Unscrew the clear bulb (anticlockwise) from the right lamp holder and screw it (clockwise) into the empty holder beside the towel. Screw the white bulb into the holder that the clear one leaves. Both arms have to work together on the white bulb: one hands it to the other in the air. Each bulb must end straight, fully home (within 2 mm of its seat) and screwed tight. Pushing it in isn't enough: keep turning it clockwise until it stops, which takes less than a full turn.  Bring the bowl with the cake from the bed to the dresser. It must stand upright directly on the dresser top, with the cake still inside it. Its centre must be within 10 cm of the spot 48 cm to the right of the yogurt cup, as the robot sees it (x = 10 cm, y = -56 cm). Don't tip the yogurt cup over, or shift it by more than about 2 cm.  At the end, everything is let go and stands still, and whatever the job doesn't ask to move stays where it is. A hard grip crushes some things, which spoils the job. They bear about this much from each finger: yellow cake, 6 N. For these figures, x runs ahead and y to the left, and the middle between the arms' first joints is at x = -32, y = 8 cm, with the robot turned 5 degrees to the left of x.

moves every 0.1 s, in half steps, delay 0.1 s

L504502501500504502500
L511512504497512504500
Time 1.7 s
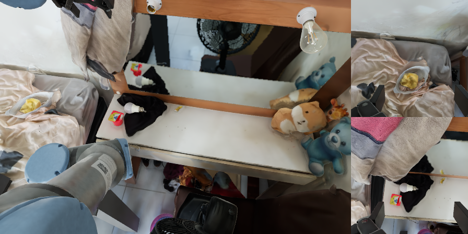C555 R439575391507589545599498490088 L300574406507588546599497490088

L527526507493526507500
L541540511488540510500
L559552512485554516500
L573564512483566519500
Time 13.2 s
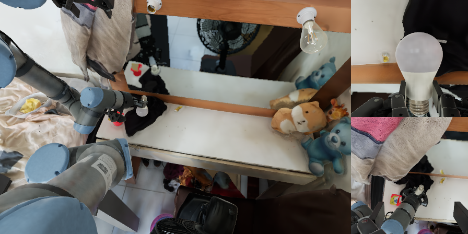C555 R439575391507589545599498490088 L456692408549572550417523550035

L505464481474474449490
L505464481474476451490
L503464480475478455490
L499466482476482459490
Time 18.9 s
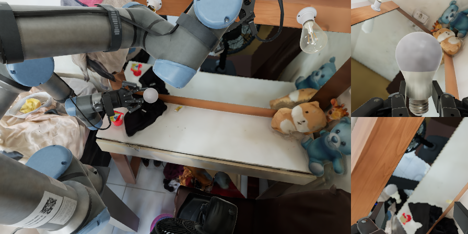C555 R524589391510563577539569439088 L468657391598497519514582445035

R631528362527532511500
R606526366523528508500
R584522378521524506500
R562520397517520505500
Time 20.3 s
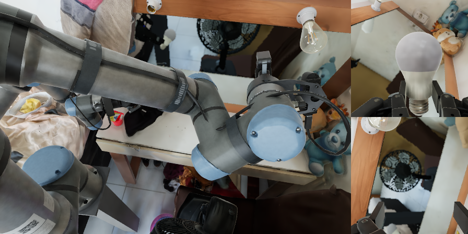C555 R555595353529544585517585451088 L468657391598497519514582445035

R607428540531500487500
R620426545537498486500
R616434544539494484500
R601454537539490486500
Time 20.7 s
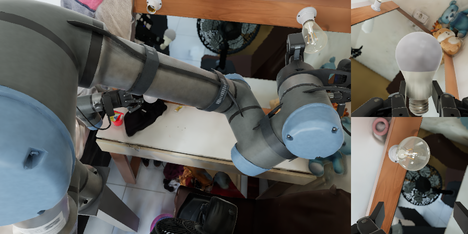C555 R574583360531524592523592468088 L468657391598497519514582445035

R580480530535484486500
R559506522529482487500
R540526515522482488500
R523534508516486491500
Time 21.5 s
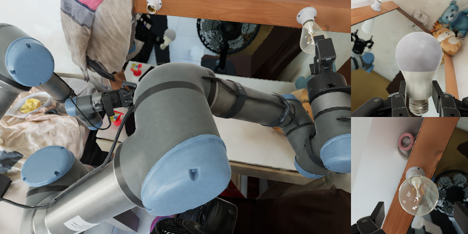C555 R590584366518496598537593497088 L468657391598497519514582445035

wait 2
R502502512
R506502523
R508502534
R507500528
R507500528
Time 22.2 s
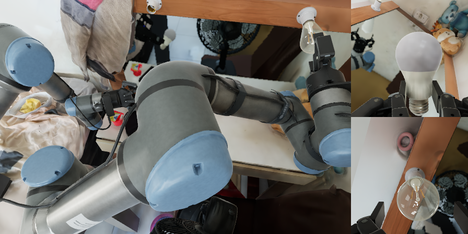C555 R591584370518496598537593497088 L468657391598497519514582445035

R507498530
R506498534
R505498529
R503500517
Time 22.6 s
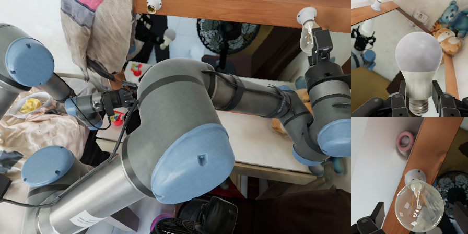C555 R592584375518496598537593497088 L468657391598497519514582445035

R504500511
R503500509
R503500507500502500460
R499500504500502500460
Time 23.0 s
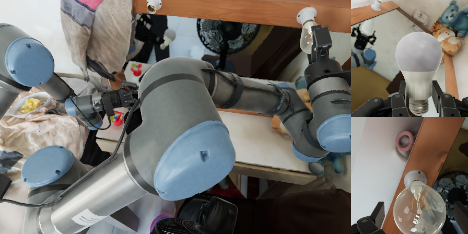C555 R592584377518496598537593497087 L468657391598497519514582445035

R500500500500500500460
R498496502500500498460
R500498502500500500460
R500500502500500500460
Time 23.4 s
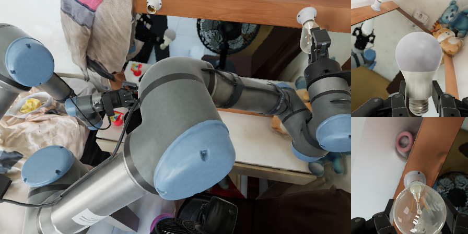C555 R592584377519496598537593497064 L468657391598497519514582445035

R500498502500500500460
hold
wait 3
R500500502495500479490
R500500502493500460490
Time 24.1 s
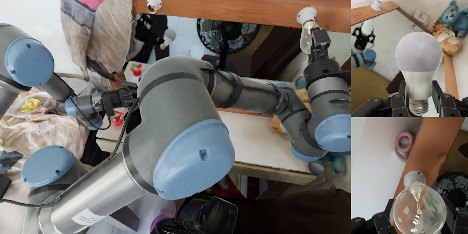C555 R592584377519496598538592497064 L468657391598497519514582445035

R500498502486502429490
R500500502484502414490
R500500500480504401490
R500498500481504399490
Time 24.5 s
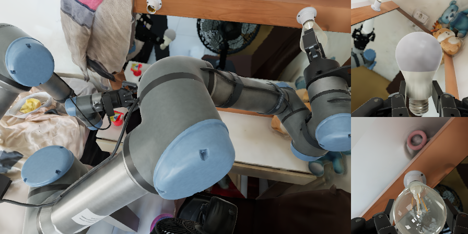C555 R592584378518496598573567489063 L468657391598497519514582445035

R498500500483504418490
R500498500488502437490
R500498498492502454490
R500496498492502454490
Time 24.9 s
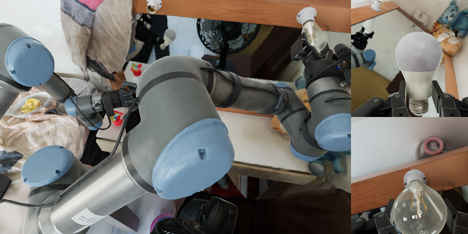C555 R592584378519496598596524483063 L468657391598497519514582445035

R498500498492502454490
R498500498492502454490
R499498496492502454490
R499498494492502454490
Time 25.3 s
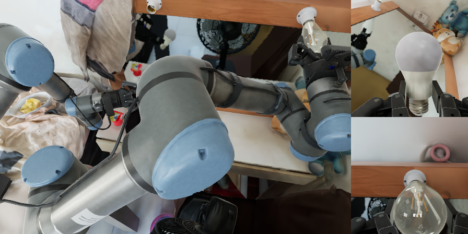C555 R592584377519496598598495481063 L468657391598497519514582445035

R499498494492502454490
R497498493492500454490
R497498493492502454490
R497498493490502452490
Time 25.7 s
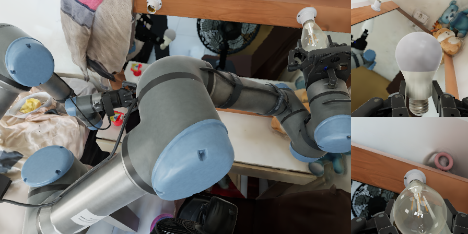C555 R592584377519496598592466481063 L468657391598497519514582445035

R499498494490502452490
R499498496490500454490
R499496496488502429490
R498498498482504404490
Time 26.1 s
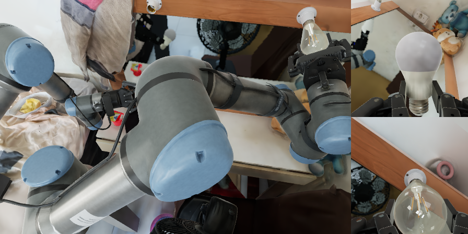C555 R592584376519496598577438483063 L468657391598497519514582445035

R497498493486502425490
R498500488493502468490
R498498488
R498500488
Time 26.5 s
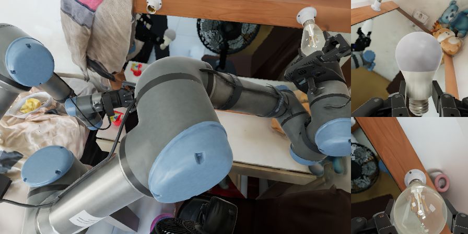C555 R592584375519496598549414487063 L468657391598497519514582445035

R498498488
R496498485
R496496487
R498496489
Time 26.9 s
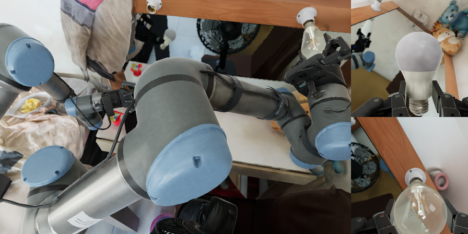C555 R591584373519496598549414487063 L468657391598497519514582445035

R497496491
R497498491
R497498491
R497496491
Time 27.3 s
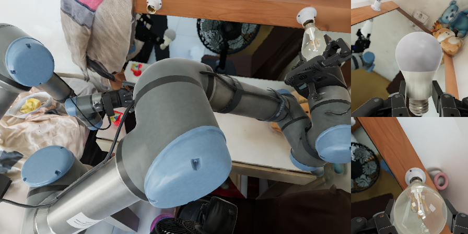C555 R591584371519496598549414487063 L468657391598497519514582445035

R498488489
R496480485
R498484488
R499490494
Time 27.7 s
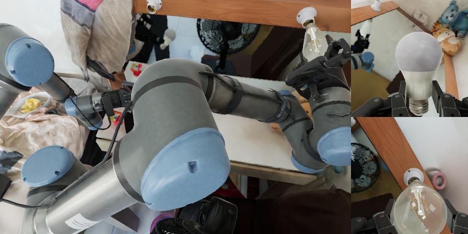C555 R591583369519496598549414487063 L468657391598497519514582445035

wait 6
R493496503
R473492514
R446486529502498502490
R415480544
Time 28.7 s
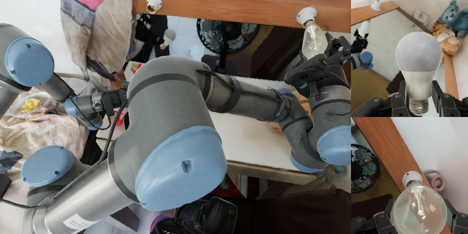C555 R588581370519496598549414487063 L468657391598497519514582445035

R388474550503498505490
R364474550505500505490
R344474545505500507490
R330478536505500505490
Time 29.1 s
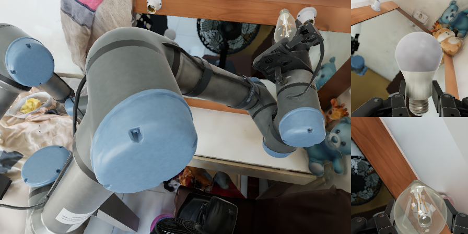C555 R567577378518494598551415486063 L468657391598497519514582445035

R321482524505498505490
R322488510505498505490
R332494500505498507490
R345496490505498507490
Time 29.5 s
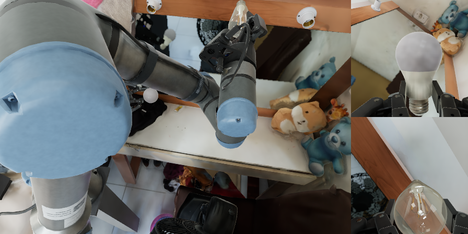C555 R536573382517492598554418484063 L468657391598497519514582445035

R371502484505498505490
R399502483
R439504488
R472502495
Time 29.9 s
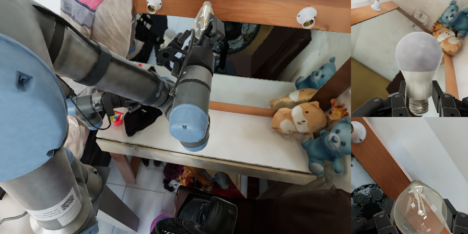C555 R514573380517490598557420482063 L468657391598497519514582445035

R494502499
hold
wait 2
R493502507
R474502522
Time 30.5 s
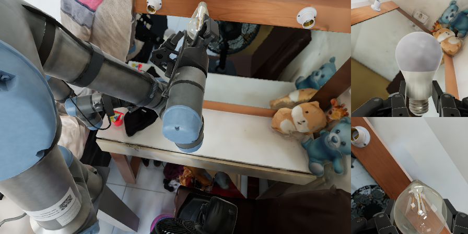C555 R512573380517490598557420482063 L468657391598497519514582445035

R446502542
R420504555498502498490
R399510558497502495490
R386518552495504495490
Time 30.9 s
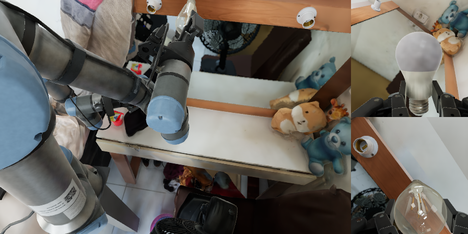C555 R501574387517490598556419482063 L468657391598497519514582445035

R384526537493502493490
R389532522491502492490
R402534506491502490490
R417534496491502492490
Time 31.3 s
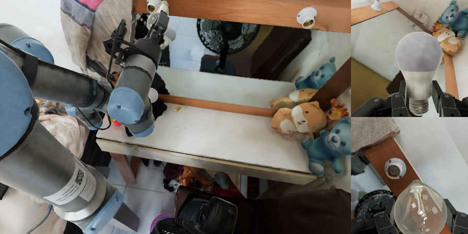C555 R481579393519494598552416485063 L468657391598497519514582445035

R441528492493500493490
R465520494495500495490
R484510497
R496502499
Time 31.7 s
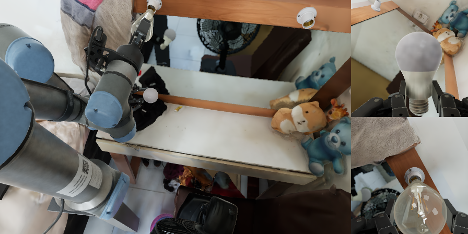C555 R471584392519497598549413488063 L468657391598497519514582445035

hold
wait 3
R501500508
R502500514
R502500514
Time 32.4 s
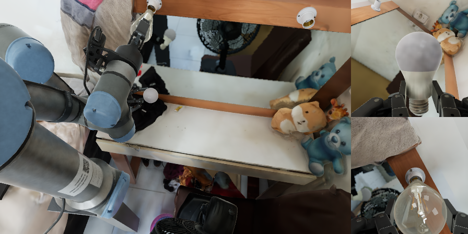C555 R471584393519497598548413488063 L468657391598497519514582445035

R502500512
R502500512
R504500515
R502498512
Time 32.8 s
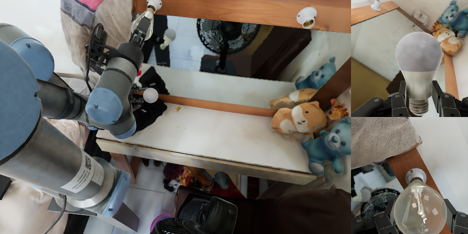C555 R471584395519498598548413488063 L468657391598497519514582445035

R502498511
R501498508
R503500509
R501500508
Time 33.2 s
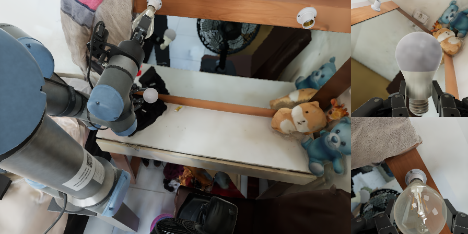C555 R472584397519497598548413488063 L468657391598497519514582445035

R502500511
R501502508
R501502508
R499502506503500517490
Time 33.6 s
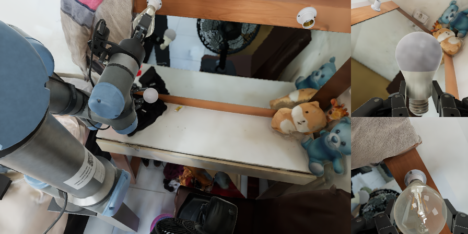C555 R472583398519497598548413488063 L468657391598497519514582445035

R501500506506498534490
R499500504508498546490
R499500504509498544490
R499502504507498544490
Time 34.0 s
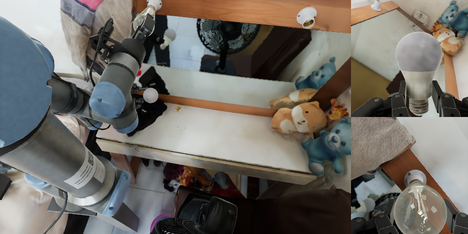C555 R472583399519497598564425485063 L468657391598497519514582445035

R501502504508498546490
R501502504508498546490
R499500506508498546490
R499500506507498544490
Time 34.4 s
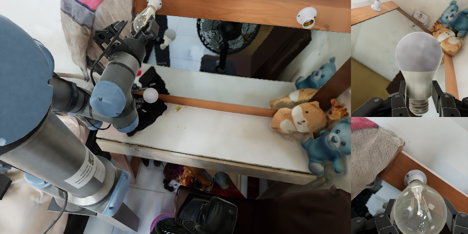C555 R472583400519497598583447483063 L468657391598497519514582445035

R499500506509498544490
R499500504509498544490
R499500504508498546490
R500500502508496546490
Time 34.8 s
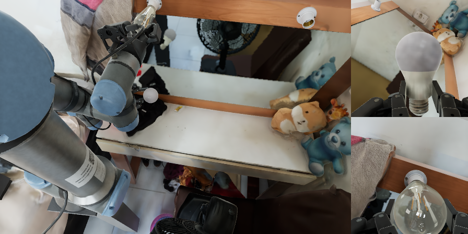C555 R472583401519497598594473481063 L468657391598497519514582445035

R500500502509496544490
R500500502509498544490
R500500502509498544490
R500500502508498546490
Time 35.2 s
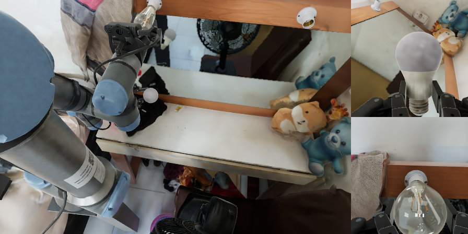C555 R472583401518497598598501482063 L468657391598497519514582445035

R500500502508498546490
R500500502508498546490
R500500502509498544490
R500500500500500500490
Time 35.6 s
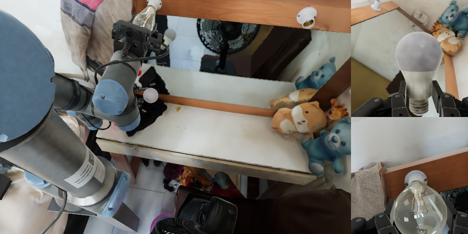C555 R472583401518497598595525484063 L468657391598497519514582445035

R500500500500500500490
R500500498494502473490
hold
hold
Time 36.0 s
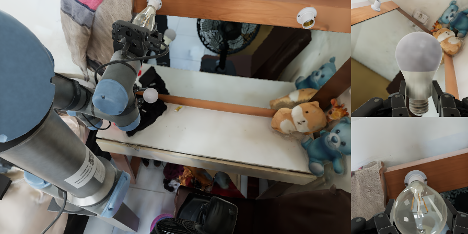C555 R472583401518497598596524483063 L468657391598497519514582445035

R500500500500500502514
R500500500500500502513
R500500500500500502513
R500500500500500500507
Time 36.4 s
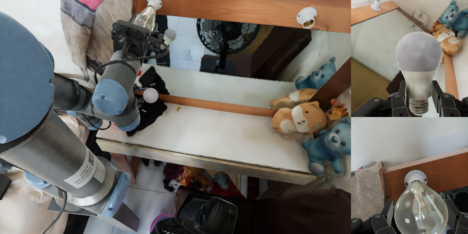C555 R472583401518497598595525483072 L468657391598497519514582445035

hold
hold
R500502500500500500460
R500502500500500500460
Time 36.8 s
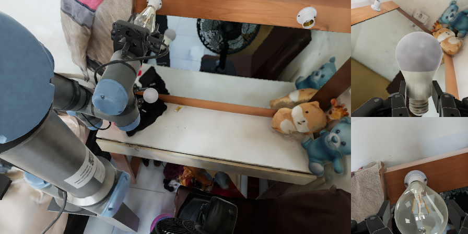C555 R472583401518497598596525483075 L468657391598497519514582445035

R500500500500500500460
R500500500500500500460
R500500500500500500460
R500500500500500500460
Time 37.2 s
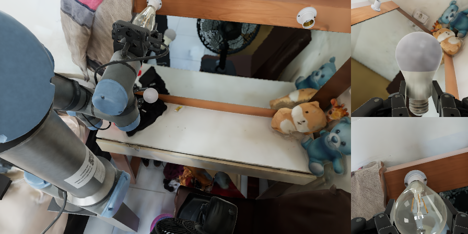C555 R472583401518497598596525483063 L468657391598497519514582445035

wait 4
R500498500499498516490
R500498500499496532490
R500498500501494543490
R500498500505496541490
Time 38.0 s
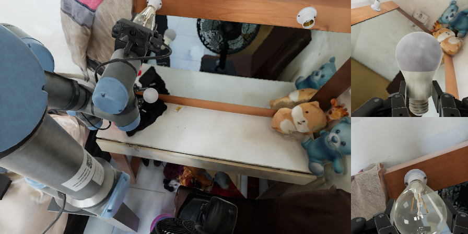C555 R472583401517500599592536485063 L468657391598497519514582445035

R502498502509498540490
R500498502509498542490
R502498500509498542490
R500500500500500500490
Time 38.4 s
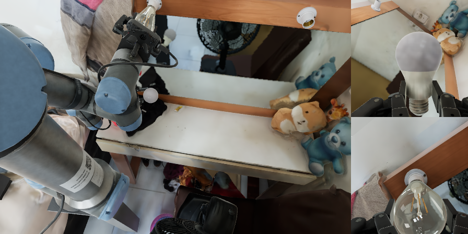C555 R473583401515499599582556488063 L468657391598497519514582445035

R500500500500500500490
R499500496502500512490
R500498500502500511490
R490496498
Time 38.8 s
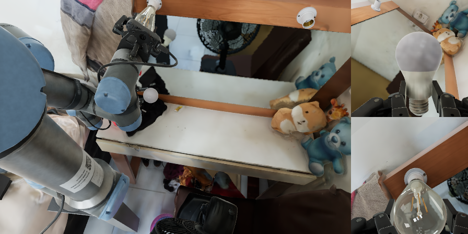C555 R472584401516500599582556487063 L468657391598497519514582445035

R492496501
R492496501
R496498501
R478494498
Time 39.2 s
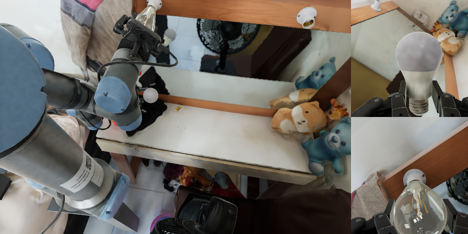C555 R473583401516500599582555487063 L468657391598497519514582445035

R490496500
R488496498
R490496500
R478494498
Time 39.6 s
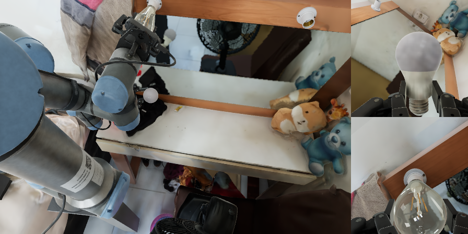C555 R472583401517500599582556486063 L468657391598497519514582445035

R484494501
R476494500
R486490502504494501514
R500500500500500500513
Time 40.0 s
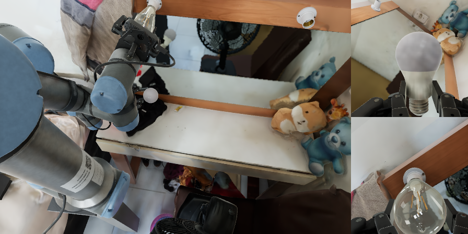C555 R472584400518501598582556485063 L468657391598497519514582445035

R500500500500500500513
R510502500498502500507
R506498501
hold
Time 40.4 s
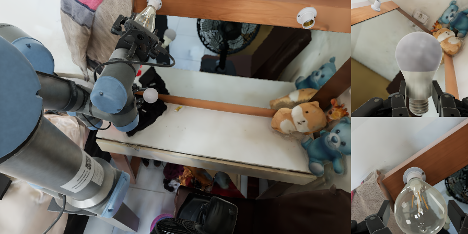C555 R472584401518501598582556485076 L468657391598497519514582445035

hold
hold
hold
R500498500504500499500
R500498502509502497500
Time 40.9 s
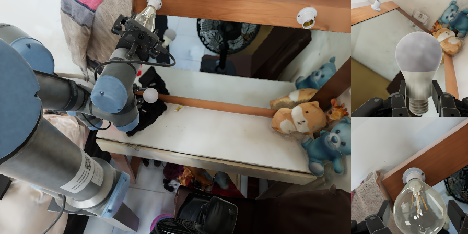C555 R472584400518501598582556485076 L468657391598497519514582445035

R500498502511502498500
R500502500506502499500
hold
hold
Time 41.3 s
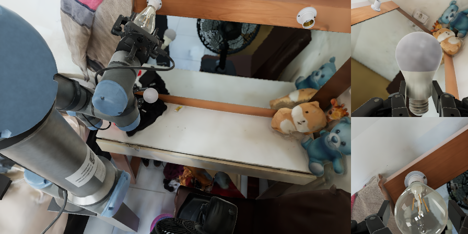C555 R472583401519496598582555487076 L468657391598497519514582445035

hold
hold
R500500500500500500460
R500500500500500500460
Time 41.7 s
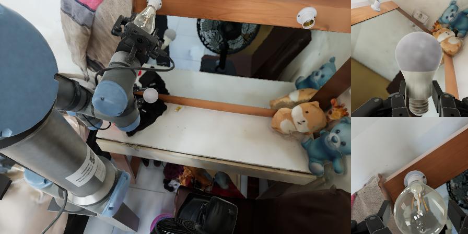C555 R473584401519496598582555487075 L468657391598497519514582445035

R500500500500500500460
R498500498500500500460
R500500498500500500460
R500500498500500500460
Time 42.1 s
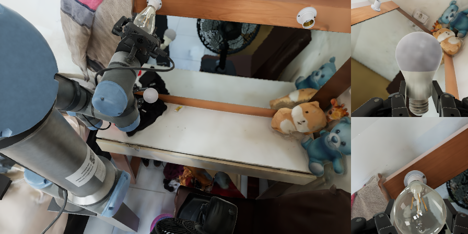C555 R472584400519496598582555487063 L468657391598497519514582445035

hold
hold
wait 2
R500500498508498538490
R500500498514496575490
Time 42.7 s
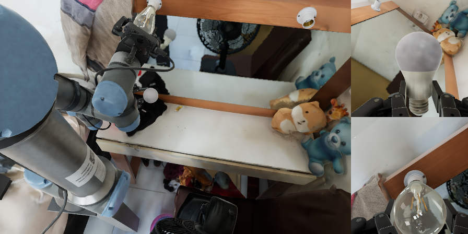C555 R472584400519496598581557487063 L468657391598497519514582445035

R500500498519496605490
R500500498519496603490
R500500500500500500490
R500500500
